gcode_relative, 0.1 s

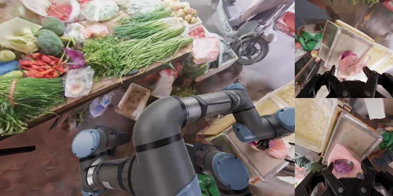R 111 -685 42, 13 36 -92, -94 35 0, 88. L 162 -542 71, -15 -40 -91, 93 -36 0, 87. Camera 89 5 766, 27 11 -96, 16 -98 -6

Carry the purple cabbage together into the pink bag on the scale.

T1 G91 G1 X-0.3 Y-1.3 Z3.6 A0.0 B0.0 C0.0 S87.5
T2 G91 G1 X0.9 Y2.4 Z5.6 A0.0 B0.0 C0.0 S87.5
